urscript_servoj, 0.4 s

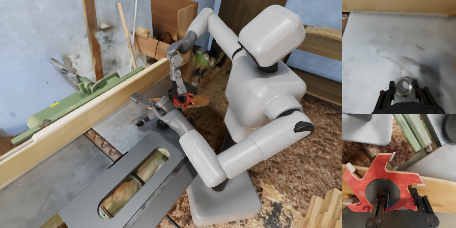R joints -49 113 40 -122 26 34 65, 302 -244 52, -3 10 -99, 98 18 -1, 46. L joints -65 13 73 -85 -98 48 45, 520 -107 39, 52 -42 -75, -62 -78 0, 35. Camera 441 543 758, -9 -69 -72, -99 14 0
servoj([-0.8499, 1.9792, 0.7013, -2.1345, 0.4602, 0.5925, 1.1387]) # right
rq_move(93) # right
servoj([-1.1389, 0.2266, 1.2713, -1.4896, -1.7063, 0.8428, 0.7833]) # left
rq_move(130) # left

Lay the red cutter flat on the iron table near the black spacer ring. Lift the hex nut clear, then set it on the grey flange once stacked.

servoj([-0.8006, 1.9122, 0.7130, -2.1328, 0.4789, 0.5835, 1.1782]) # right
rq_move(255) # right
servoj([-1.1682, 0.3646, 1.2675, -1.4973, -1.6285, 0.8665, 0.5976]) # left
rq_move(255) # left
